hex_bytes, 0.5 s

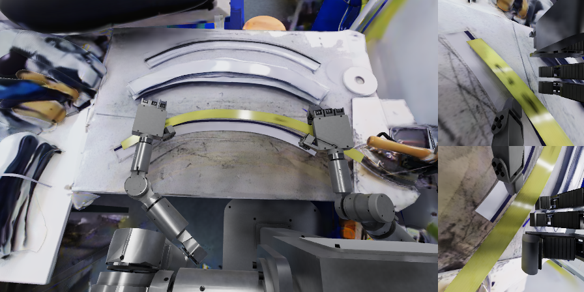R 318 665 290, -2 97 26, -47 22 -86, 29, tips -60 -69 135, -67 -111 133, -37 -113 120, -6 -90 64. L -256 709 341, -18 98 5, -34 -11 93, 49, tips -57 81 129, -65 138 125, -43 163 129, -11 105 32. Camera 747, -2 94 33, 100 2 0

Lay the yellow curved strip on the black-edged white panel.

7F58118088047FD7ECCB98008008008008008008008008008008008007FB80181C800800800B6980083A7CB8387797C683F76E7E1800800800
